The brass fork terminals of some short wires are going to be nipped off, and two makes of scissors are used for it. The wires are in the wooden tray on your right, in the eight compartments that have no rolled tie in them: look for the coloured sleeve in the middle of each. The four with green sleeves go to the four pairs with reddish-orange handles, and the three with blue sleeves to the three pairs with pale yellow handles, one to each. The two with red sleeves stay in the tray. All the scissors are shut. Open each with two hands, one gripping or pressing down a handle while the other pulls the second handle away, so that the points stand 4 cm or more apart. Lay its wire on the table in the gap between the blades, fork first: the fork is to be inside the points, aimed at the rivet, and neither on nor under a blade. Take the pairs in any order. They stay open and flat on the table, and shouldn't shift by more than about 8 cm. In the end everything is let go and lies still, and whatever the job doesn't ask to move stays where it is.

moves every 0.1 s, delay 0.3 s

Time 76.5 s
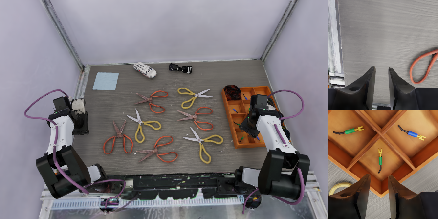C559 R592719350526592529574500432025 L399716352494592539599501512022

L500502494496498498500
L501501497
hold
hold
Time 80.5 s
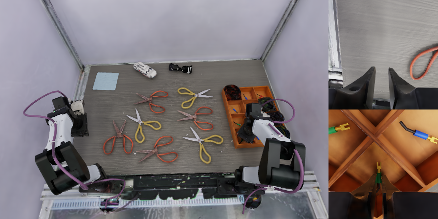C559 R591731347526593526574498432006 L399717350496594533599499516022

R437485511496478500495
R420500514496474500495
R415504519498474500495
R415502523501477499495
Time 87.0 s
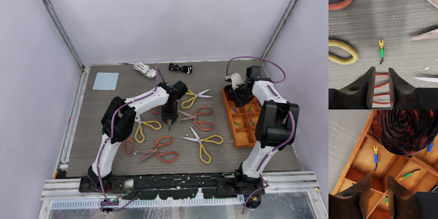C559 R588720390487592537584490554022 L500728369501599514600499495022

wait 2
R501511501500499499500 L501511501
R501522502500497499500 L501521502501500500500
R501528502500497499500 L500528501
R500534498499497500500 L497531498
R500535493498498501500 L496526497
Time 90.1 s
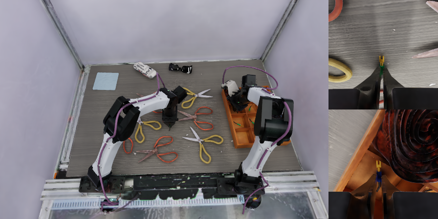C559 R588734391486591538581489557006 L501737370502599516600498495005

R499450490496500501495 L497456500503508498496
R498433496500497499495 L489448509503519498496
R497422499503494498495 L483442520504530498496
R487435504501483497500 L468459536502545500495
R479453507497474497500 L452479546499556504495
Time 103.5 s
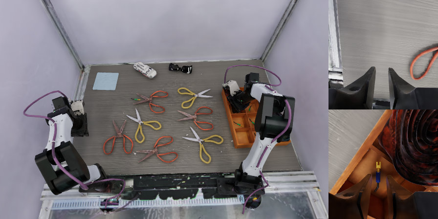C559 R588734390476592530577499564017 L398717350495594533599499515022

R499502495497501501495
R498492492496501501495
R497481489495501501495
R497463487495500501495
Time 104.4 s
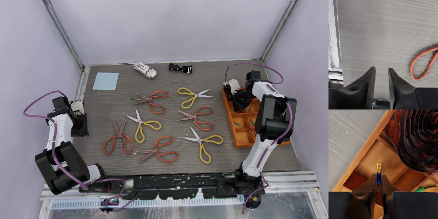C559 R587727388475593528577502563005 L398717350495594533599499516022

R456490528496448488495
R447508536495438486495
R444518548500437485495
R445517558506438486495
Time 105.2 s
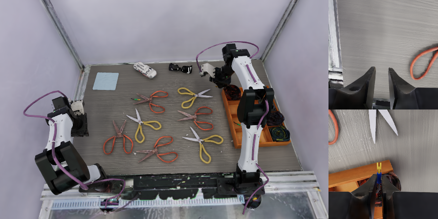C559 R563711415471594518509484598005 L398717350495594533599499516022

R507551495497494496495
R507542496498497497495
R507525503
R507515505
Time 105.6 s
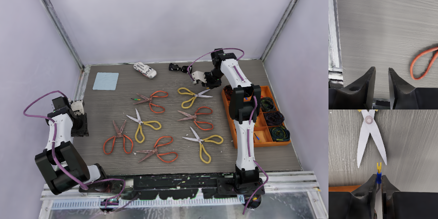C559 R557725419471595512485484598005 L398717350495594533599499516022

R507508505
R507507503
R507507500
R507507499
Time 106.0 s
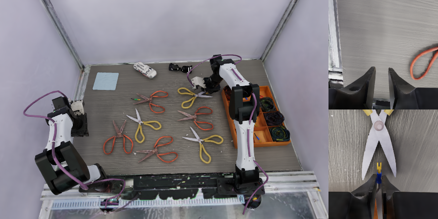C559 R557732418471595511484484597005 L398717350495594533599499516022

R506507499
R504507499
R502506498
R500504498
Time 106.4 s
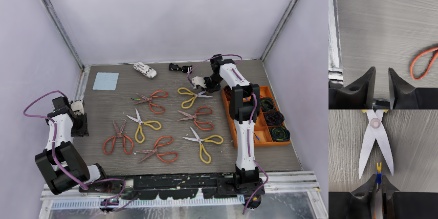C559 R558732419472595512483483597005 L398717350495594533599499516022

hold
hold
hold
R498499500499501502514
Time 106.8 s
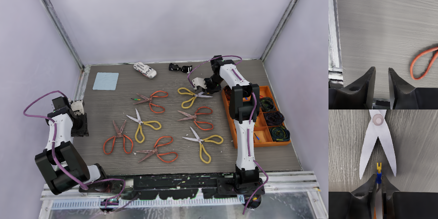C559 R559734419473596511483484597005 L398717350495594533599499516022

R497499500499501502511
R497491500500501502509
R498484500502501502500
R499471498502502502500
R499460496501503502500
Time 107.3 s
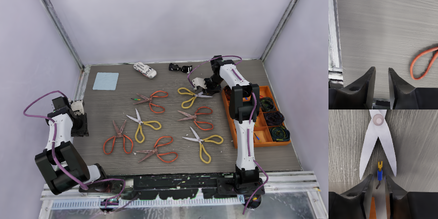C559 R559734418473596511483484597016 L398717350495594533599499516022

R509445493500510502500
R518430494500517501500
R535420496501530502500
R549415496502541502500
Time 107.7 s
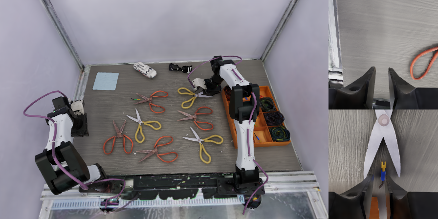C559 R559733417473596508483487598016 L398717350495594533599499516022

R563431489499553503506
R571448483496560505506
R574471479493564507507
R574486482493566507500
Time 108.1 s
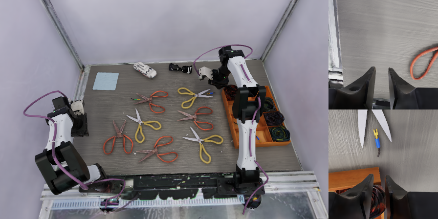C559 R569717418475596515508487599016 L398717350495594533599499516022

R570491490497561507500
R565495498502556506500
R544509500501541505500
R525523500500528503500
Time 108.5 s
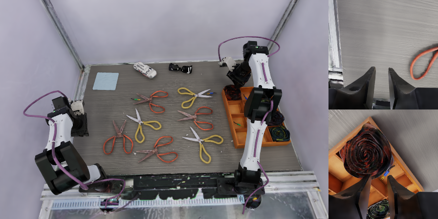C559 R593712413482596520562495578023 L398717350495594533599499516022

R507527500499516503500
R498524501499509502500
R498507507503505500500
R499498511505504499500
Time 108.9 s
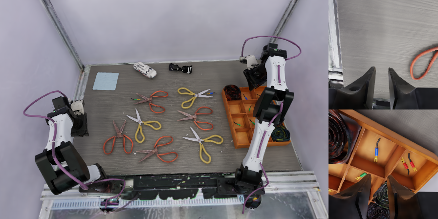C559 R609716410487596523588500548023 L398717350495594533599499516022

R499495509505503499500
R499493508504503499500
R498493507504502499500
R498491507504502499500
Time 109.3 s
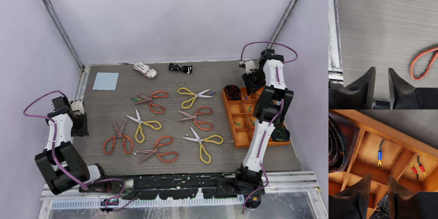C559 R609721409487597521590502544023 L398717350495594533599499516022

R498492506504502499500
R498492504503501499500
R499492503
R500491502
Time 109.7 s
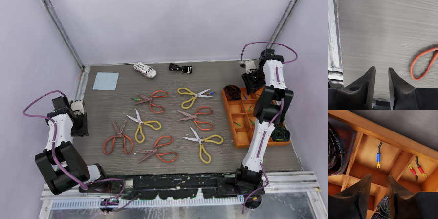C559 R609722409488597523590502543023 L398717350495594533599499516022

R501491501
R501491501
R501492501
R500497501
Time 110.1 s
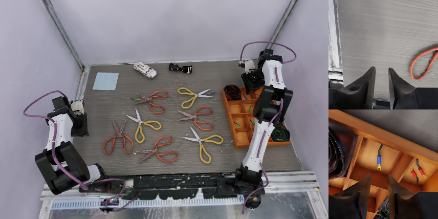C559 R608722410488597523591501542023 L398717350495594533599499516022

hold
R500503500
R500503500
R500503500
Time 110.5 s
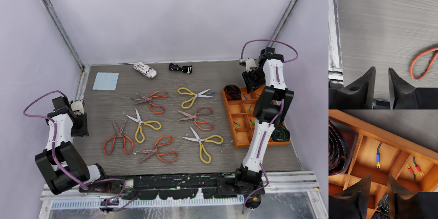C559 R608719410489596525591500542023 L398717350495594533599499516022

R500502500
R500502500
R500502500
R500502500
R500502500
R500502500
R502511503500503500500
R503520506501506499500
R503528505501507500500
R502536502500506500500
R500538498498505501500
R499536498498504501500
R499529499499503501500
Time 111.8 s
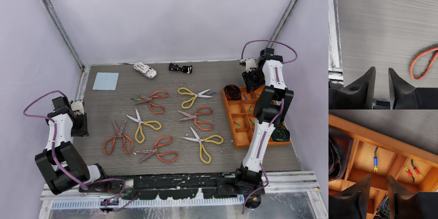C559 R609722412490596527592498539023 L398717350495594533599499516022

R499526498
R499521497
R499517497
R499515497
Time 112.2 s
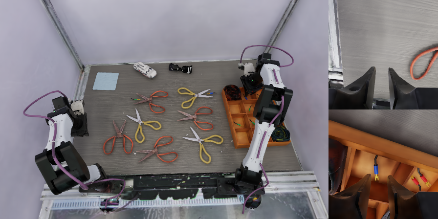C559 R609729411491596527593499537023 L398717350495594533599499516022

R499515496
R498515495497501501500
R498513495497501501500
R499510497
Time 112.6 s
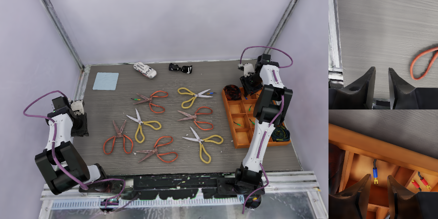C559 R609730412491596528593498537023 L398717350495594533599499516022

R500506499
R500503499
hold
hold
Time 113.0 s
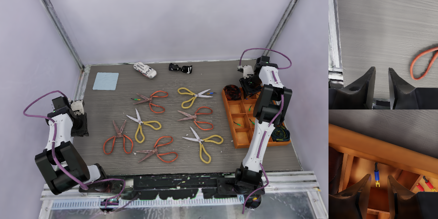C559 R608733411490596526593500536023 L398717350495594533599499516022

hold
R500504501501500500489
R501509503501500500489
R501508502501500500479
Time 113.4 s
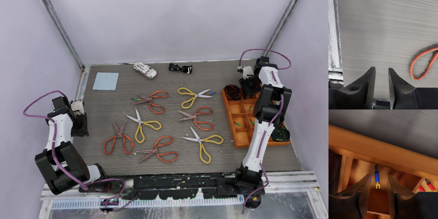C559 R608734410490596525593500536023 L398717350495594533599499516022

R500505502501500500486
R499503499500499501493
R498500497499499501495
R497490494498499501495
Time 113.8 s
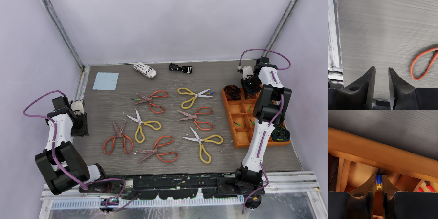C559 R609734411491596526593499536006 L398717350495594533599499516022

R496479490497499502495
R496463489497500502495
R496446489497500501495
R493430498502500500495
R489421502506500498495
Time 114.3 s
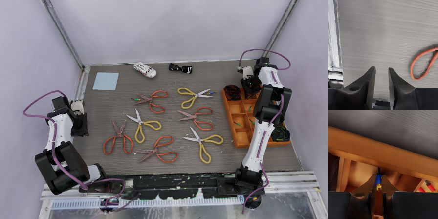C559 R608734410491597524593500536006 L398717350495594533599499516022

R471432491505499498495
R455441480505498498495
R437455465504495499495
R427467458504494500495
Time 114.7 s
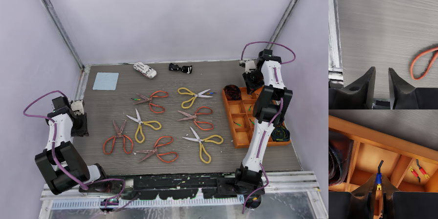C559 R607721411491596525594500535006 L398717350495594533599499516022

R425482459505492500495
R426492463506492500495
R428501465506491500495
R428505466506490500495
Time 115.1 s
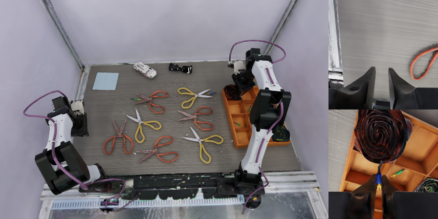C559 R587713399489597522591500542006 L398717350495594533599499516022

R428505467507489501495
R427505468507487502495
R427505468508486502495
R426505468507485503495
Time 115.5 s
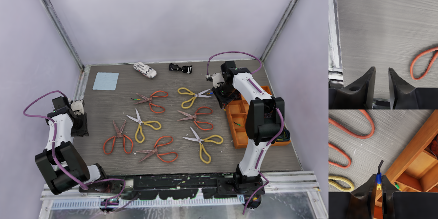C559 R563717383487597518584501554006 L398717350495594533599499516022

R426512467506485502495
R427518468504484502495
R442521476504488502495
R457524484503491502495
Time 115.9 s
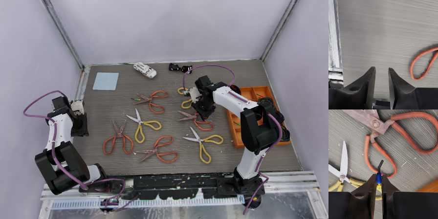C559 R539723369484597516572501570006 L398717350495594533599499516022

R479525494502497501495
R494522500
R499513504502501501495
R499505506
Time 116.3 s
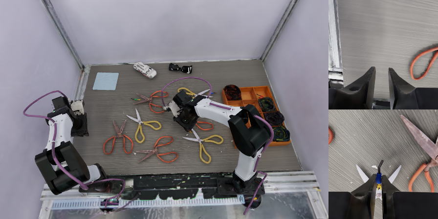C559 R521730359480597514558501581006 L398717350495594533599499516022

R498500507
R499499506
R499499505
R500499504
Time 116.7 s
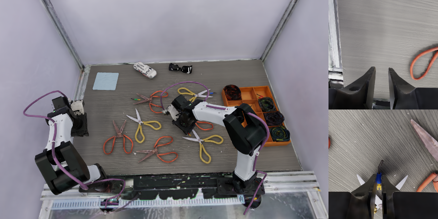C559 R520735358480597514559500581005 L398717350495594533599499516022

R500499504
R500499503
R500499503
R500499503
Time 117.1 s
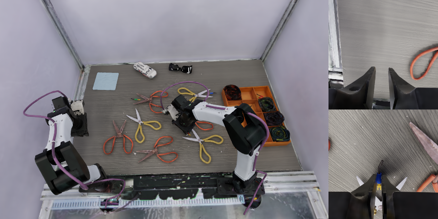C559 R520735358479597514559500581005 L398717350495594533599499516022

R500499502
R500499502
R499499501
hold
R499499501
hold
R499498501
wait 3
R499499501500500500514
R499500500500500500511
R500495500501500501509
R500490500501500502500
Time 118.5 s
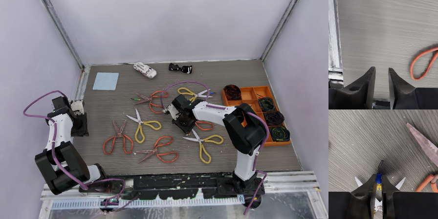C559 R520735359479597515559500581006 L398717350495594533599499516022

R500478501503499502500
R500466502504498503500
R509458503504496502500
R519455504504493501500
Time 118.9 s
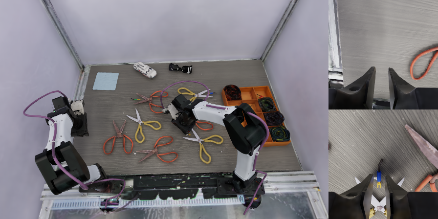C559 R520734360479597515559500581016 L398717350495594533599499516022

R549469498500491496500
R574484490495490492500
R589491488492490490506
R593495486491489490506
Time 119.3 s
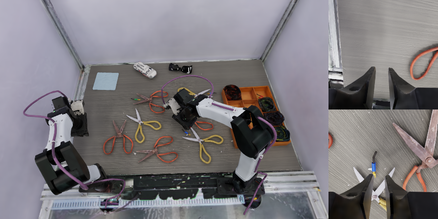C559 R521725363477595520558497582016 L398717350495594533599499516022

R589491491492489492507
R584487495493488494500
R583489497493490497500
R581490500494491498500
